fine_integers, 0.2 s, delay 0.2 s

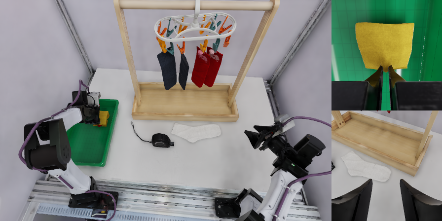R 260 -331 230, 85 51 -14, 51 -86 -1, 43. L 372 380 48, 53 0 -85, 1 -100 1, 4. Camera -107 -13 889, 56 4 -83, 6 -100 -1
26017,-33059,23039,-20668,-5561,-17822,4324,37158,37990,4794,30185,123,8598,407

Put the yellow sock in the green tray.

26020,-33054,23031,-20668,-5559,-17816,4386,37509,38025,5150,30064,157,8910,0
